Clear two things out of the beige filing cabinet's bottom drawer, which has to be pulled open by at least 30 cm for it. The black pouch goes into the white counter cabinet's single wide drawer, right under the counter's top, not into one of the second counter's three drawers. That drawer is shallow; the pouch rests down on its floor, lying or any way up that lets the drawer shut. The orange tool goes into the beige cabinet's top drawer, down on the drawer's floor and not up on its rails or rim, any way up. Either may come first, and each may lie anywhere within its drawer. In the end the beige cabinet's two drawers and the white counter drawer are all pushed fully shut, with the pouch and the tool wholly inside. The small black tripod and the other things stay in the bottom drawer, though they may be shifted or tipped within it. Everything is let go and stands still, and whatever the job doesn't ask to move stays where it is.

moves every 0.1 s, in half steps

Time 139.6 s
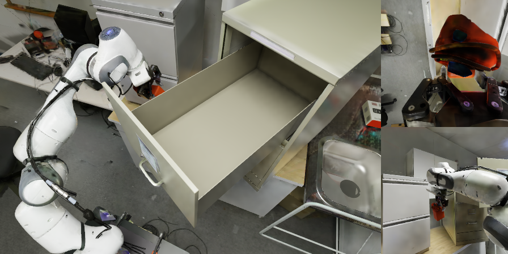C555 R458673418528593523537467587056e384660309

R464328471525488483490
R465328465526486485490
R465326463526484485490
R467326459528484488490
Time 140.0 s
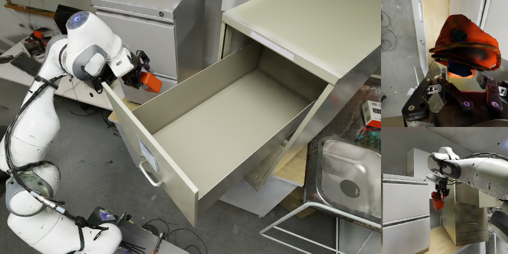C555 R452652414536587533530456585056e381657303

R470326457528482488490
R476328452530480488490
R481328449532480488490
R494330443534480491490
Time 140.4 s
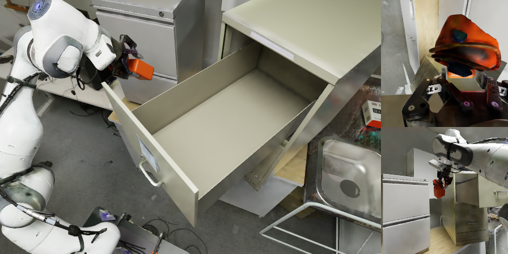C555 R448630407541580544523445580056e380654296

R505330438536480491490
R529336435537480495490
R546340434541480498490
R570354433542480504490
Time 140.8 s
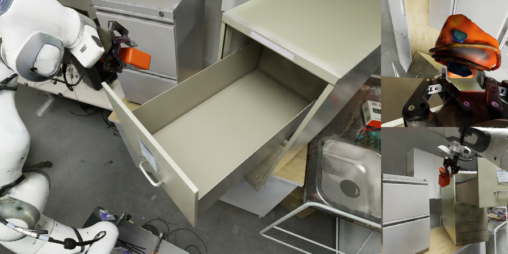C555 R449613397542574552518436575056e381650290

R588364431544482506490
R593388440539482507490
R592406450537484509490
R584420461535484509490
